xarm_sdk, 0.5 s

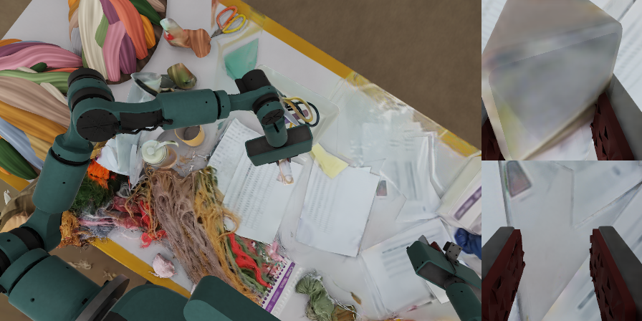R 480 -384 229, 49 4 -87, 7 -100 0, 24. L 466 43 194, -5 -30 -95, 73 -66 17, 22. Camera 330 95 972, 9 6 -99, 54 -84 0
right.set_servo_cartesian([480.4, -383.9, 229.1, -179.9, -29.3, 4.1])
right.set_gripper_position(235)
left.set_servo_cartesian([465.7, 43.2, 194.4, 170.1, 14.9, 45.6])
left.set_gripper_position(220)

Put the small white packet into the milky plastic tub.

right.set_gripper_position(218)
left.set_servo_cartesian([615.5, 193.1, 139.3, 172.1, 20.1, 81.5])
left.set_gripper_position(173)
